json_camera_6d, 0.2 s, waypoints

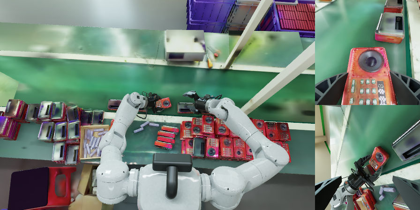R 174 -19 1225, -68 -17 72, 37 76 53, 88. L 32 -8 1395, 71 6 70, 25 91 -34, 72. Camera 1315, 1 -38 -93
{"right": {"position": [0.174, -0.019, 1.225], "rotation": [0.635, -0.630, 0.448, 0.374, 0.758, 0.535], "gripper": 0.088}, "left": {"position": [0.032, -0.008, 1.395], "rotation": [0.655, -0.413, -0.633, 0.249, 0.909, -0.335], "gripper": 0.072}}

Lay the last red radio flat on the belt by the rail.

{"right": {"position": [0.173, -0.019, 1.225], "rotation": [0.634, -0.630, 0.448, 0.374, 0.757, 0.535], "gripper": 0.089}, "left": {"position": [0.031, -0.009, 1.394], "rotation": [0.653, -0.414, -0.634, 0.243, 0.908, -0.342], "gripper": 0.031}}
